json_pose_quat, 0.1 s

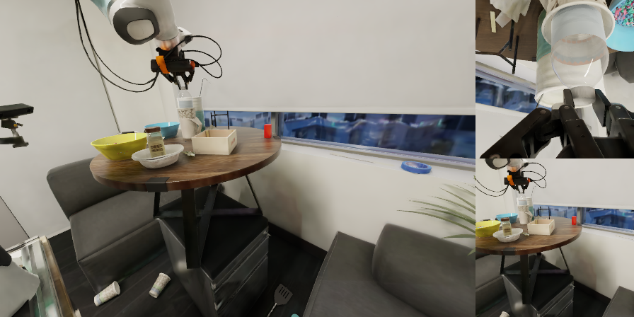R 656 113 240, 53 47 -71, -66 75 0, 27. Camera 152 -548 190, 75 56 -36, 58 -81 -5
{"arm": {"position": [0.656, 0.113, 0.240], "rotation": [0.357, -0.324, 0.865, 0.136], "gripper": 0.027}}

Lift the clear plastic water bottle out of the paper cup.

{"arm": {"position": [0.654, 0.112, 0.243], "rotation": [0.357, -0.324, 0.865, 0.137], "gripper": 0.000}}
